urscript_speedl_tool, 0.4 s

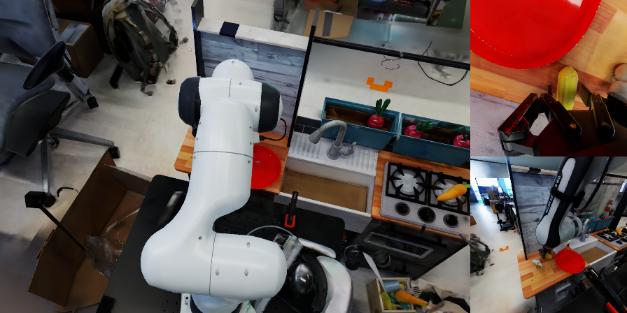R -8 1251 844, -3 99 17, -99 -1 -13, 53. Camera 1265, 0 85 52, 100 0 0

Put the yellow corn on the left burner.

speedl(in_tool([0.001, 0.000, 0.000, 0.00, 0.00, 0.00]), a=5)
rq_move(102)
